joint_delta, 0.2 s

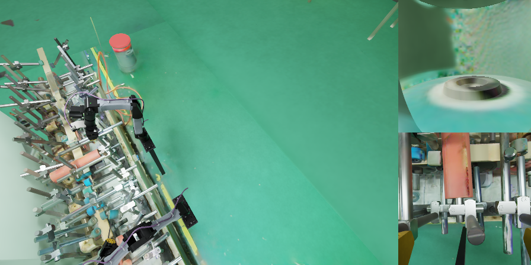R joints -14 78 97 -82 -7 -12, 279 -358 1197, 47 1 -88, 0 -100 -2, 93. L joints 6 141 110 -63 57 -27, 467 223 941, 6 -84 -54, 55 -43 72, 6. Camera 8 502 2270, -25 -41 -88, -85 53 0

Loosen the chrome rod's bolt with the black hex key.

L503506515463489603494
